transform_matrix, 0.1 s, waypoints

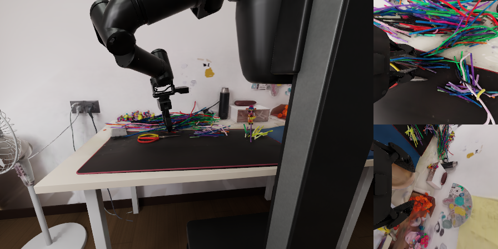R 274 -446 238, 75 29 -59, 39 -92 4, 92. L 304 362 25, 13 -12 -98, -97 -22 -10, 32. Camera -512 370 291, 95 -12 -29, -13 -99 0
right matrix: 0.530 0.387 0.755 0.274 0.258 -0.921 0.291 -0.446 0.808 0.041 -0.588 0.238; gripper: 0.092
left matrix: 0.205 -0.970 0.128 0.304 -0.968 -0.220 -0.122 0.362 0.147 -0.098 -0.984 0.025; gripper: 0.032

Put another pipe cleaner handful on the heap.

left matrix: 0.203 -0.970 0.131 0.303 -0.968 -0.219 -0.120 0.364 0.146 -0.102 -0.984 0.044; gripper: 0.000
